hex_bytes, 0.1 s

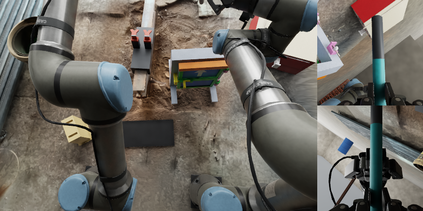R 126 397 508, -80 17 57, -40 55 -73, 19. L 118 445 547, 90 35 -27, 43 -54 72, 18. Camera 831, -4 96 27, 100 4 0

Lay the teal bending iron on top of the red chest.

800800800800800800FF2800800800800800800982
